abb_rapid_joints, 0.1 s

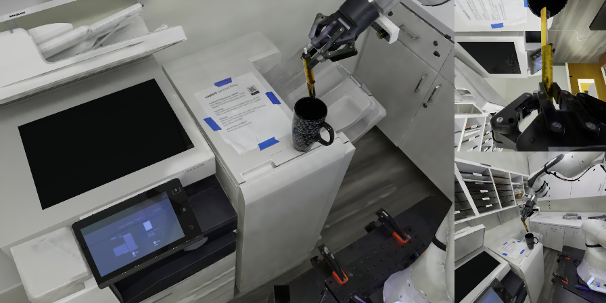R joints 36 -13 -54 -120 38 99 -115, 492 2 321, 8 75 -65, -100 9 -1, 19. Camera -8 529 955, 49 -30 -82, -53 -85 0
MoveAbsJ [35.6,-13.4,-53.6,-120.1,38.4,98.8,-114.5], vmax, fine, tool0;
g_MoveTo 19.3;

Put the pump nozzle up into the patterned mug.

MoveAbsJ [36.1,-11.2,-56.6,-118.6,41.0,94.5,-117.2], vmax, fine, tool0;
g_MoveTo 0.2;
